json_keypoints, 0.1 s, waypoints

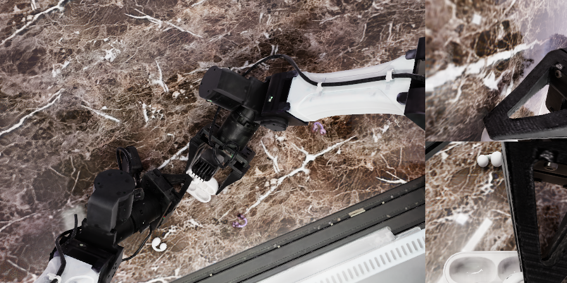R 197 78 16, -45 75 -49, 86 51 -1, 68. L 203 114 30, 20 -77 -61, 32 -54 78, 5. Camera 124 88 753, 17 -7 -98, -38 -93 0
{"right": {"points": [250.9, -11.7, 74.4, 158.9, 55.5, 16.3, 234.7, 100.8, 15.8]}, "left": {"points": [178.9, 206.2, 103.6, 207.2, 107.6, 40.1, 199.4, 120.9, 20.8]}}

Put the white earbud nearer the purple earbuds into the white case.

{"right": {"points": [251.0, -12.2, 74.5, 160.8, 55.9, 16.3, 233.2, 99.1, 15.7]}, "left": {"points": [180.1, 205.9, 100.8, 207.9, 107.7, 36.7, 201.4, 118.5, 20.7]}}
